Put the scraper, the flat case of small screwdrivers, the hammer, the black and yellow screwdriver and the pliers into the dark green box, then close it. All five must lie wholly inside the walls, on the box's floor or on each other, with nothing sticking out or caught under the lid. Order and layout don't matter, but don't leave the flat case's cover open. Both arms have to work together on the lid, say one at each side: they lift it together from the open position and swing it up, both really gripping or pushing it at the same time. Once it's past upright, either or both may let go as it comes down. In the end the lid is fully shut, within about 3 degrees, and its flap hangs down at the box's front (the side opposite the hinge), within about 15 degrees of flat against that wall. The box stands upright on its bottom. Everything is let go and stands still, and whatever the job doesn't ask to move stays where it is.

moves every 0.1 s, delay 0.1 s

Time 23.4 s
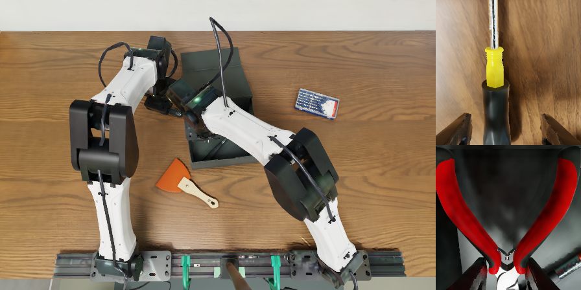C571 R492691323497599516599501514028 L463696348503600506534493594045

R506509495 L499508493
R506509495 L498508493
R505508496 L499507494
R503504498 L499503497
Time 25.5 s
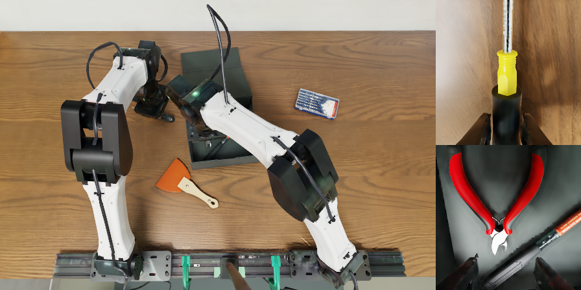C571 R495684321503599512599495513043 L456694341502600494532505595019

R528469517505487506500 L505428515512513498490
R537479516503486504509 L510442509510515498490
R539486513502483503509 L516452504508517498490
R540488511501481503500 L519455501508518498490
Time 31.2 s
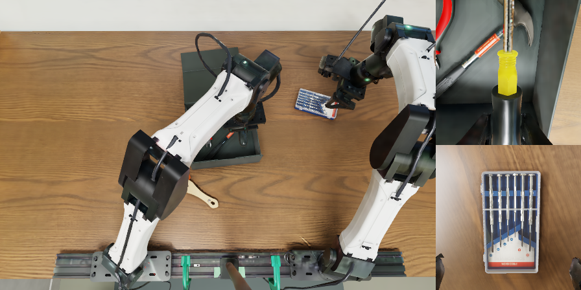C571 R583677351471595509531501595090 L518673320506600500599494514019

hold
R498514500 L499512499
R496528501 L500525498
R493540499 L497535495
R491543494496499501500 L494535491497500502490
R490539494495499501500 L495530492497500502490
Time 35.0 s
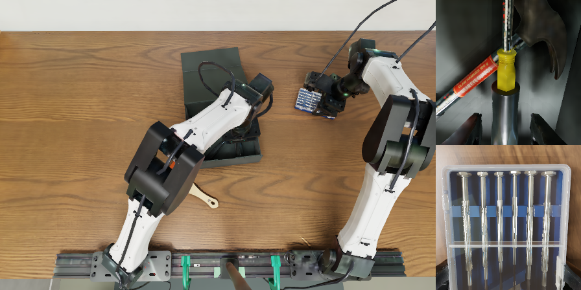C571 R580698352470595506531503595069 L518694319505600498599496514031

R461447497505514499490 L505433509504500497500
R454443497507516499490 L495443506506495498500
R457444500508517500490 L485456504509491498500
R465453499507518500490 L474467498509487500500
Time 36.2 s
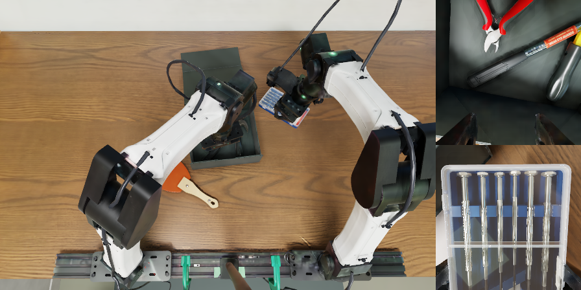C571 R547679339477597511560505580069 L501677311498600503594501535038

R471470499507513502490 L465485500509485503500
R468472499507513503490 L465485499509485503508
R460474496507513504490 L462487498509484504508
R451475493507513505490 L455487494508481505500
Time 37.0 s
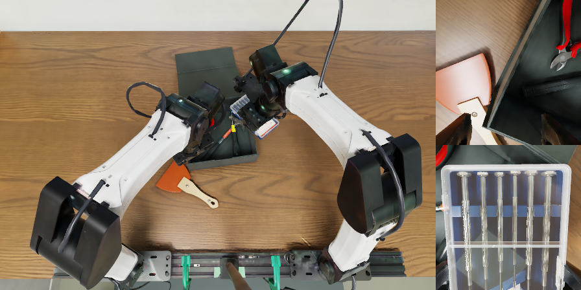C571 R525676331483597516576502565069 L482675305489599508581504558045

R470481499507513503490 L465488497509485504500
R471482500507514503490 L465489497509485504500
R471484502507514503490 L464490496508485504500
R470484502507514502490 L462490495508484505500
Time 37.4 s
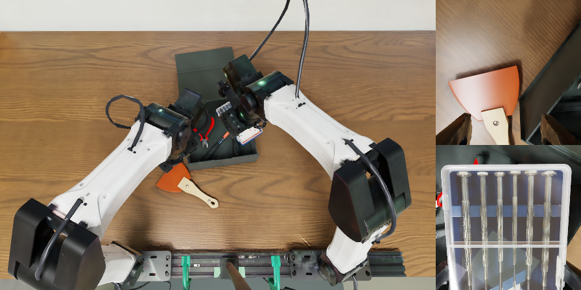C571 R515676326486597519583501556069 L472674301484598511572504569045

R470485503506512503490 L467489497508486505500
R478485509506511503490 L474491498507489504500
R481485512506510503490 L477491499506491504500
R482484513506508502490 L478492499506491503500
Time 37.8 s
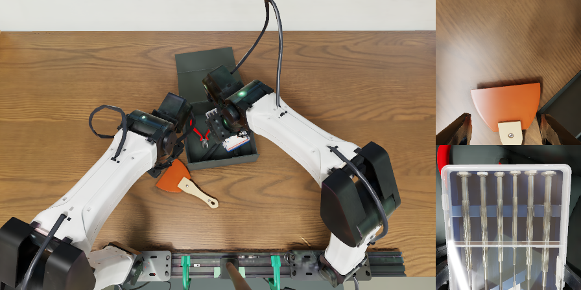C571 R507677322488597521588500548069 L464674299480597512565504576045

R482484511506507502490 L479492499506492503500
R483484511506505503490 L481492499506492503500
R485485511506505503490 L483491500505493503500
R485484512506505503490 L483492501505493503500
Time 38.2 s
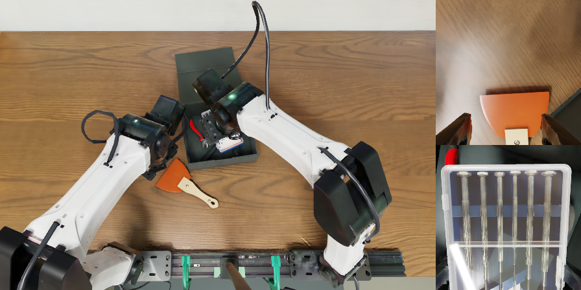C571 R504677321490597522590500543069 L461673298478597512561504579045

R485484512506504503490 L483492500505493503500
R485484511506504503490 L483492499505493503500
R488484512506503503490 L485492500505495502500
R491484513505502502490 L488492500505496502500
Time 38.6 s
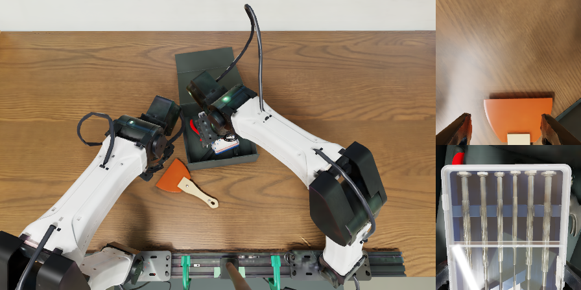C571 R501677321491597522591500540069 L458673298477596512558504581045

R492484514505501502490 L490493501504496502500
R492484515506501503490 L491493502504497502500
R492484514506501503490 L491493502504497502500
R492484514506501503490 L491493502504497502500
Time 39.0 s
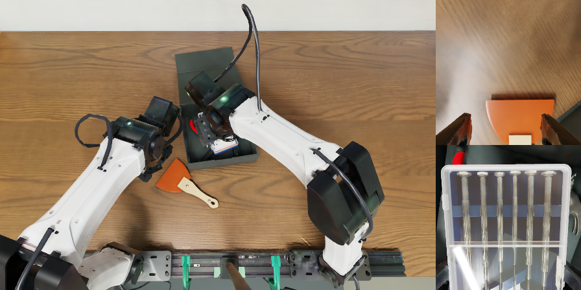C571 R501677321491597522592499539069 L458673297476596513557503582045

R494486512505501502490 L492494502503497502500
R496491507503500501490 L495497501502498501500
R498497503 L497499500
R500500501
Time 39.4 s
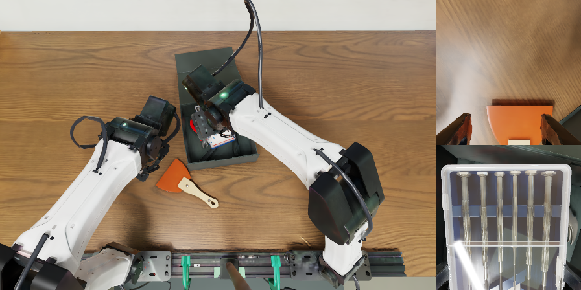C571 R499673324489596527592500539069 L456671298475596515555502583045

hold
hold
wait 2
R493498496
R486497493500498500490
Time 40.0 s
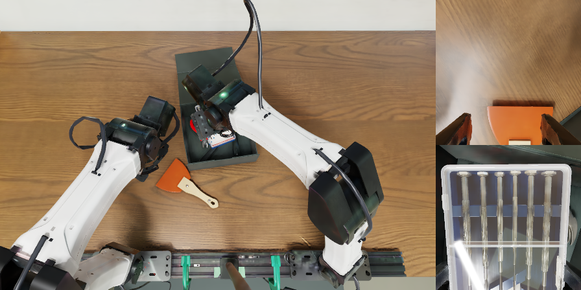C571 R499673324489596527592499539069 L455671298474595515555502583045

R487497493
R493499495
R499512498
R501524499
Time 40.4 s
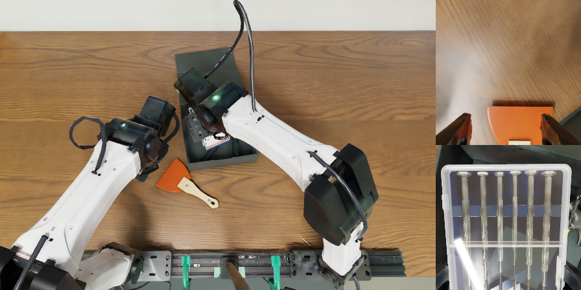C571 R495672323488595527591499541069 L455671298474595515555501583045

R503535497
R509542491496501497490
R509540491496501497490
R508527492497501497490
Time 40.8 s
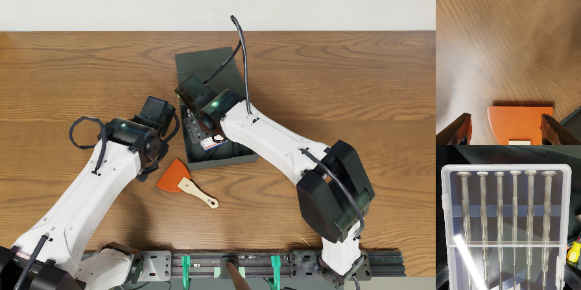C571 R494680324486595529591501541069 L455671298474595515555501583045

R507522493497501498490
R507521494497501498490
R507523493497501498490
R508523492497501497490
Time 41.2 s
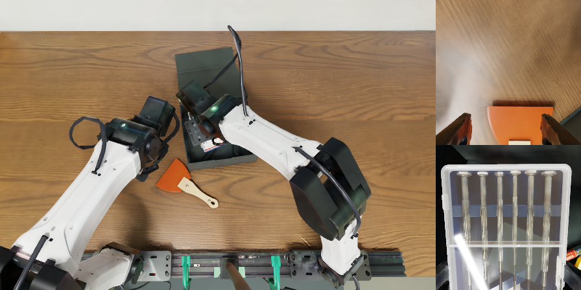C571 R493684324486595530591501541069 L455671298474595515555501583045

R508521492497501497490
R507520493497501498490
R507520493497501498490
R507520493497501498490
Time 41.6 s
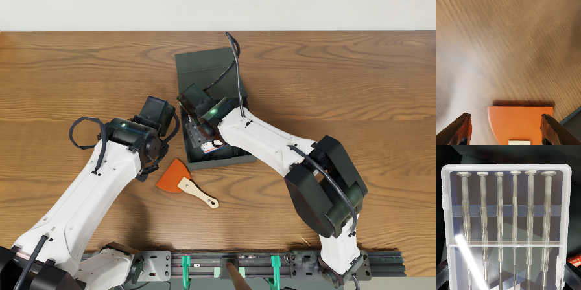C571 R493688324486595529591500541069 L455671298474595515555501583045

R508517492497501497490
R508513492497501498490
R508511492497501498490
R508511492497500498490
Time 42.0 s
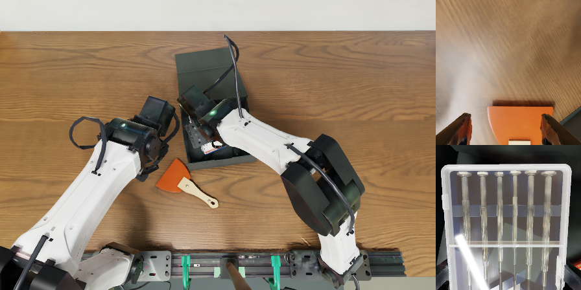C571 R493690324487595529591500541069 L455671298474595515555501583045

R508510492497501498490
R506507494
R503503497
R501501498
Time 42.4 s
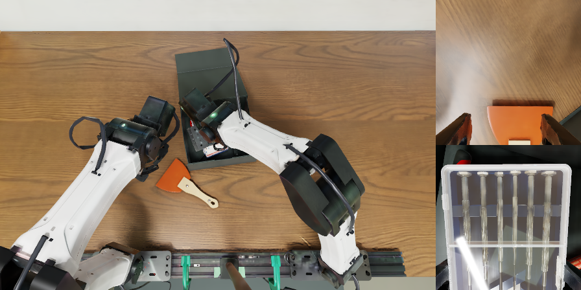C571 R495692323488595527591499541069 L455671298475596515555501583045

R501501499
hold
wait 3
R500500500500499500514
R500499500500499500514
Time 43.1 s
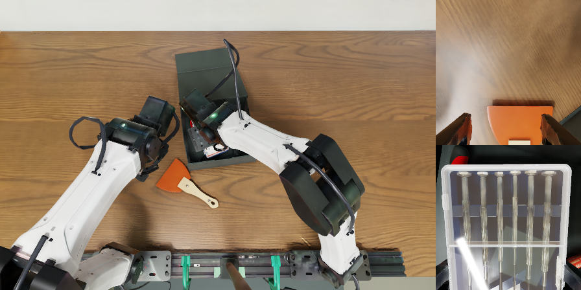C571 R495692322489596527592499540070 L455671298475596515555501583045

R500500500500499500512
R499499500
hold
hold
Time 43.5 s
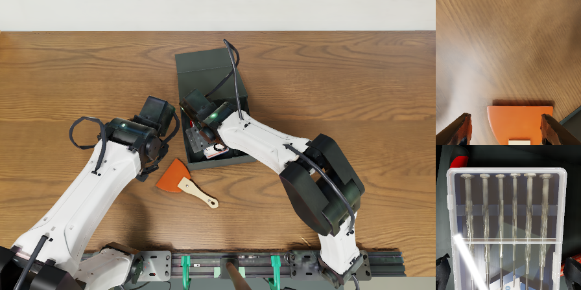C571 R495692322489596527592499540082 L455671298475596515555501583045

R499487501 L502500499
R497475502 L504500498
R495459505 L506501497
R489444511504500504500 L508501496
R489439511505500505500 L509501495
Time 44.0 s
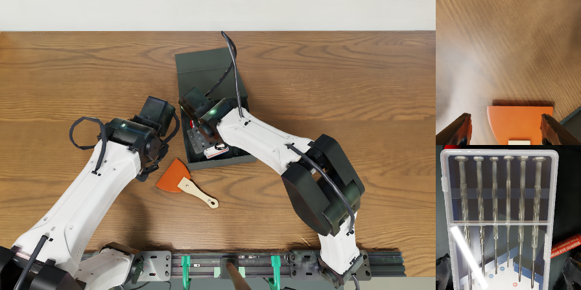C571 R497689320493597522591497541082 L456671298475596515554501584045

R496438516504502510500 L512501494
R503439521502504514500 L514502492
R514452528499507519495 L517502490
R521465533497509522495 L518502490
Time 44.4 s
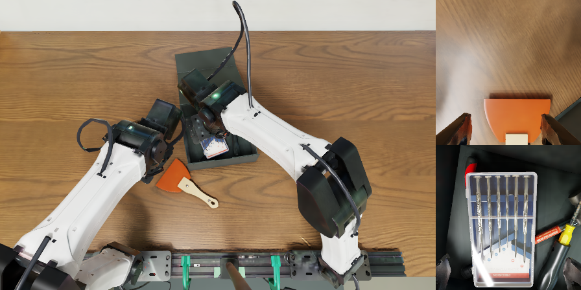C571 R498677323489597521592503538081 L459672297475596516555500584045

R524474533494509524493 L517502489
R523478529493508525495 L517503488
R520479527493507526494 L517504488
R519480527493507526500 L516504488
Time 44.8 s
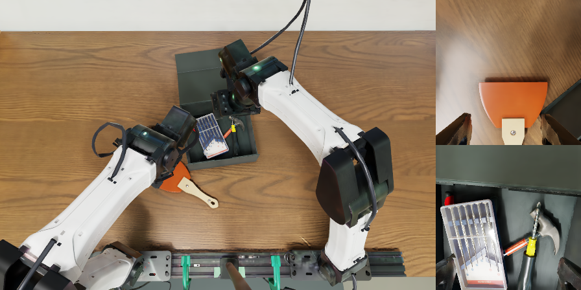C571 R509673335472595516594524523072 L465672294476596517556499583045

R519481528493507526494 L516505488499498502500
R518483530493507526495 L516505487499498503500
R519488530492507525493 L516506488499498503500
R520491529490506525495 L515507488498498503500
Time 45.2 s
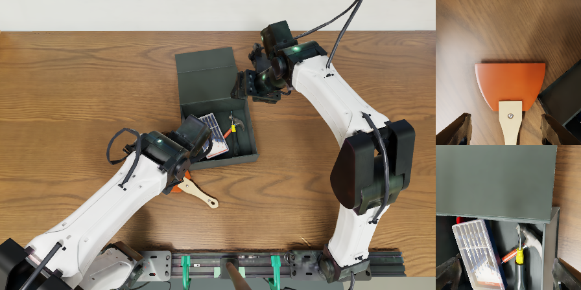C571 R519670344453587513588546509065 L471672291477596517556498583045

R521491529490507525494 L514506489498498503500
R521489532492507525500 L515506489499498503500
R520490530492507526494 L517505490499499503500
R518491530492508526500 L518505490499499503500
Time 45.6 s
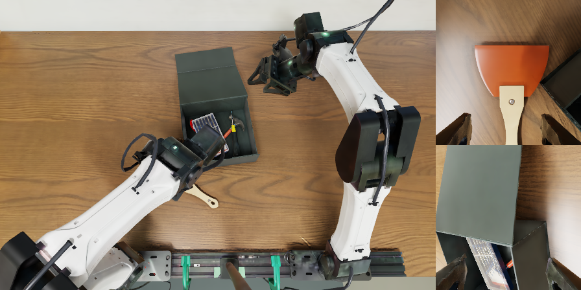C571 R529670353436576509576564493057 L476674288477596516555499583045

R512497526492509526495 L518504491
R506500523491509526500 L519502493
R498504519490509526500 L520500494
R493508516490510526500 L522500495
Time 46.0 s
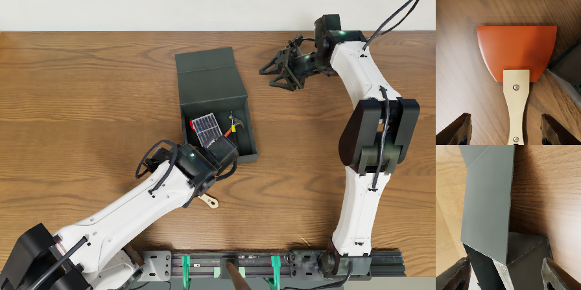C571 R534673362422561510559579480051 L480676284475596515555502583045

R487515510488510526500 L522500494
R483526500482510526500 L522500493
R480530495479509525500 L520500494
R477531492476508523500 L520500495
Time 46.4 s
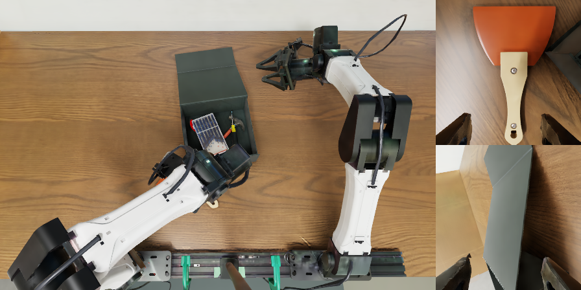C571 R531678369411541520537590476051 L486676281474595515555501583045

R483522490477505517500 L515500496
R478517489479502511500 L513500497
R477511494487500507500 L511499497
R477510497491499505500 L512499497
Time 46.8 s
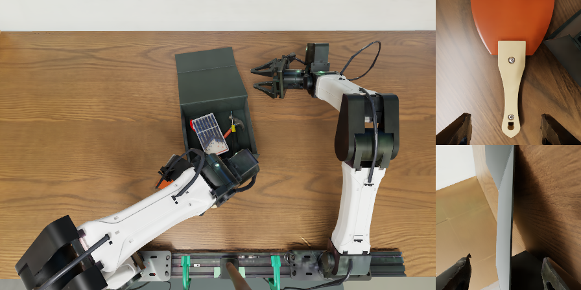C571 R526684368407531521521590463051 L488677280474595516554501584045

R480513496492499503500 L511499497
R484514497493499502485 L511500498
R488511499495499502485 L510500498
R489510500496500501493 L509499498
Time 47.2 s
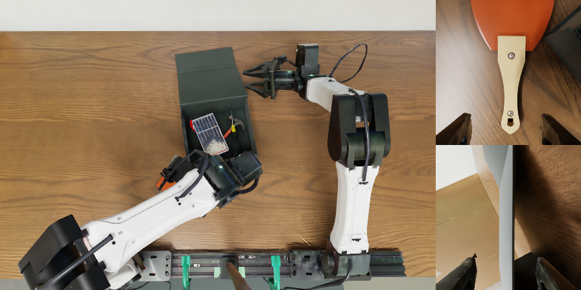C571 R521686368406529519519589459040 L489677280474595516554501584045

R489508501 L509499499
R488507502 L509499499
R488508501 L510499499
R492508501 L509499498
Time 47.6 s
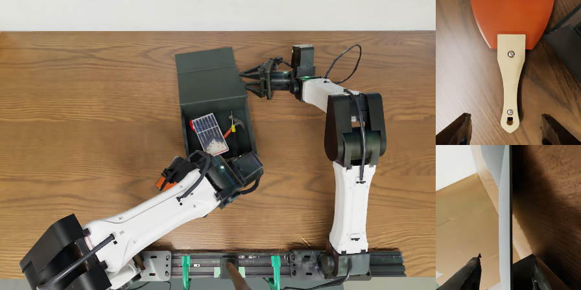C571 R518687368406529519519589458037 L490677280474595516554501584045

R495506502 L506500499
R497505502 L504499499
R497504502 L504499499
R497504502 L504500499
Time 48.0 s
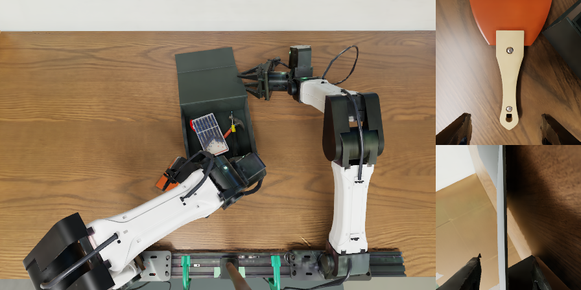C571 R517688368406529519519588456037 L491677279474595516554501584045

R497504502 L504500500
R497503502 L502500500
R498500503
R498499502
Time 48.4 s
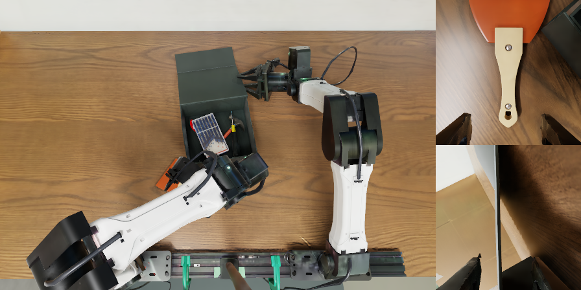C571 R516689368406529519519588456037 L492677279474595515554501584045

hold
hold
hold
L497514500
L494527501
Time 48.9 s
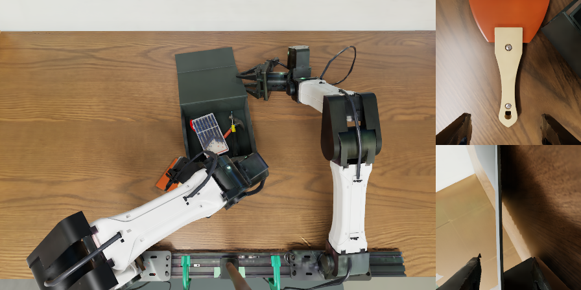C571 R516689368406529519519588456037 L492677279474595516554501584045

L490538500
L484539498498500504500
L484534498498500503500
L485525499498500503500
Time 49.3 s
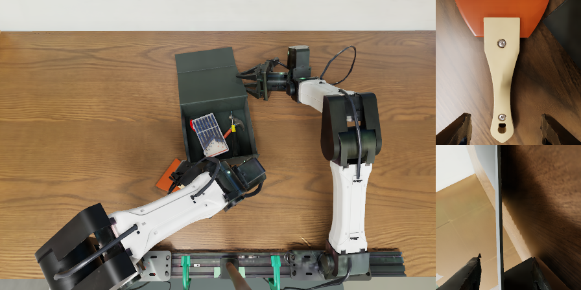C571 R516689368406529519519588456037 L493687280476596517554499584045

L485521500498500503500
L487519501498501503500
L487518501498501503500
L487516500498501503500
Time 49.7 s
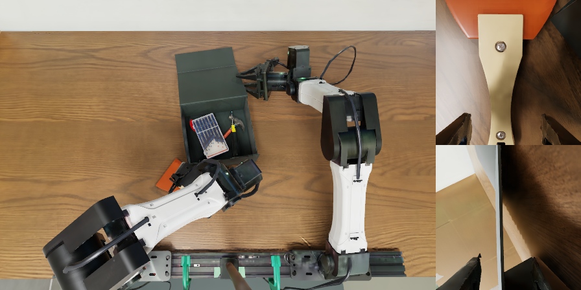C571 R516689368406529519519588456037 L492692281476596517554499584045

L487515500498500503500
L487515500499500503500
L487515500499500503500
L486513499498500503500
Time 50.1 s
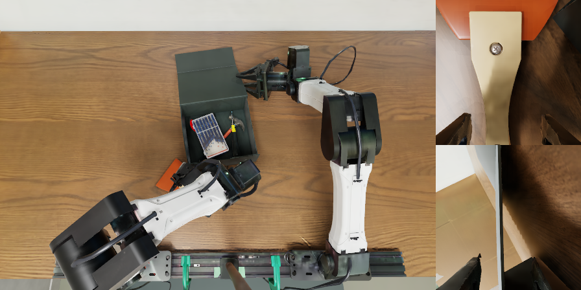C571 R516689368406529519519588456037 L492695281476596517554499584045

L487509499498500503500
L487507499
L488506499
L488506499
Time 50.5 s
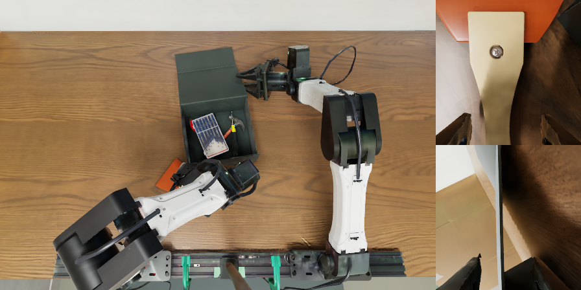C571 R516689368406529519519588456037 L492697281475596516554500584045

L489506499
L491505498
L495503499
L497501500
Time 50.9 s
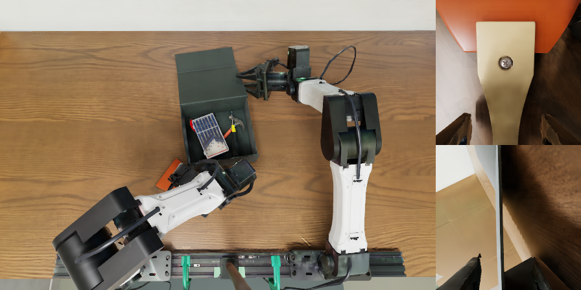C571 R516689368406529519519588456037 L489698281474595515554502584045

hold
hold
hold
hold
L500500501501500500460
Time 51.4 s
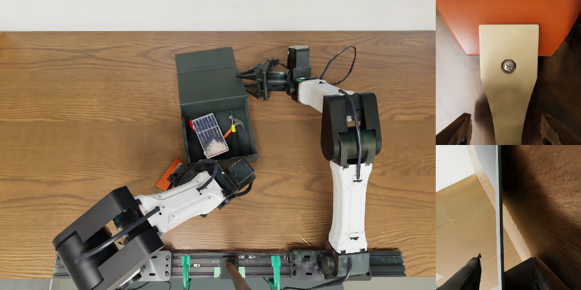C571 R516689368406529519519588456037 L489698281474595515555502584045

L500500501501500500460
L499500500501500500478
L499500500500500500481
L499500500500500500481
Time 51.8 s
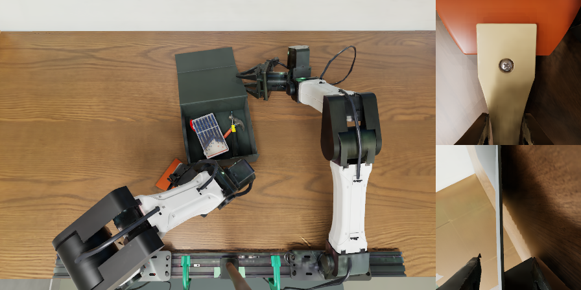C571 R516689368406529519519588456037 L489698281474595515555502584020

L499500500500500500481
L488490493
L477479487
L478456488
L490437496502500497490
L503434504503504495490
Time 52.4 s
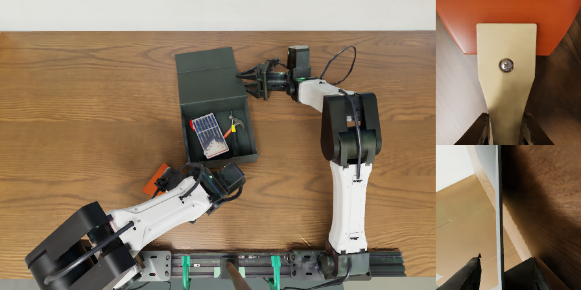C571 R516689368406529519519588456037 L480691275470595511554507584020

L513437511504508493490
L512449510502515494490
L510458508500521495490
L509465507499525495490
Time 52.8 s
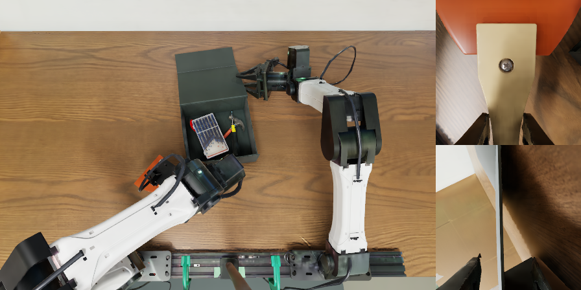C571 R516689368406529519519588456037 L480674276472595514561506579020

L509466506498528495490
L509469508497529495490
L510472510497530495490
L511477513496530495490
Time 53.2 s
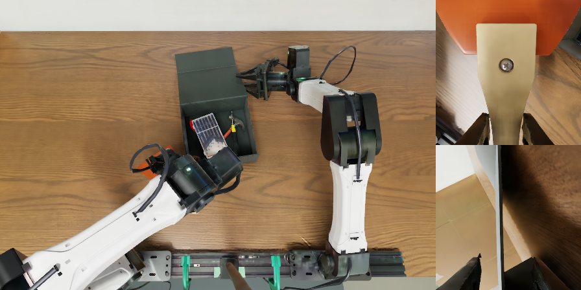C571 R516689368406529519519588456037 L481667278478596517579508561020

L512479514496530496490
L513483519496531495490
L515488522496531496490
L515493524495531496490
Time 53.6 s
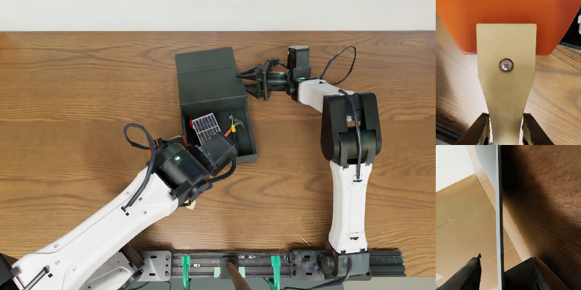C571 R516689368406529519519588456037 L482663282484597517592509537020

L517495525495532496490
L517495526496532496490
L518495527496532496490
L518495527496532495490
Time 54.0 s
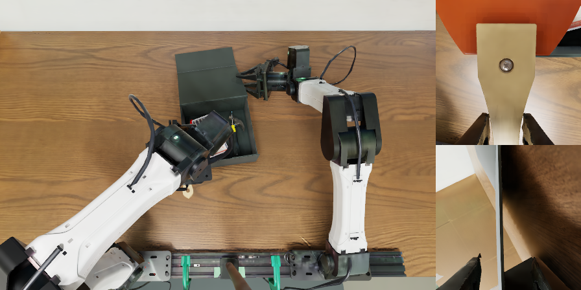C571 R516689368406529519519588456037 L484665289489598515599510510020

L519494528496532495490
L519494528497532495490
L519494528497532494490
L519495528497531494490
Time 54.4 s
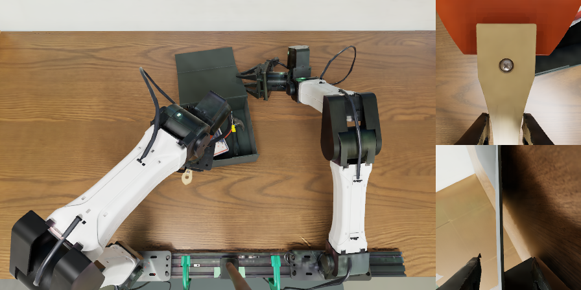C571 R516689368406529519519588456037 L486666297493599511598509481020

L519494527497530494490
L517493520499523494490
L515492517499520494490
L515492516499518494490
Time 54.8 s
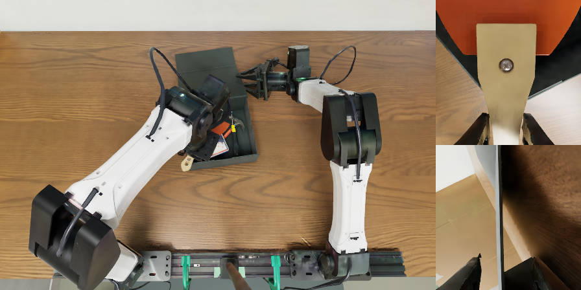C571 R516689368406529519519588456037 L488668304497600507590506457020

L515492517499517495490
L513493514499515495490
L512492511500511495490
L511492510500509495490
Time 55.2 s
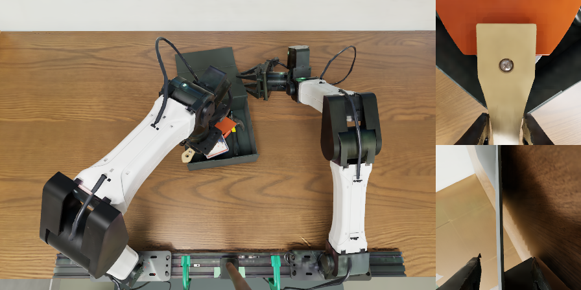C571 R516689368406529519519588456037 L490668308499600506583505444020

L512492511499509495490
L512492512499510495490
L511493511499509495490
L511492508500507495490
